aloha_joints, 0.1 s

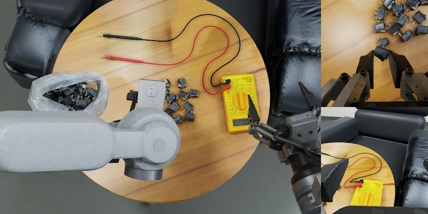R joints -101 75 32 128 12 -13 -2, 418 -211 164, 95 15 -27, 15 -99 -1, 98. L joints -27 -66 86 -112 -145 4 -65, 395 21 66, 28 -5 -96, -20 -98 -1, 22. Camera 170 28 1112, 24 -2 -97, -10 -99 0
[-0.463, -1.147, 1.504, -1.960, -2.524, 0.068, -1.142, 0.22, -1.754, 1.306, 0.562, 2.239, 0.210, -0.227, -0.036, 1.00]

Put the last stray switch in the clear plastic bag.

[-0.478, -1.058, 1.458, -1.975, -2.553, 0.089, -1.171, 0.00, -1.754, 1.306, 0.562, 2.239, 0.210, -0.227, -0.036, 1.00]
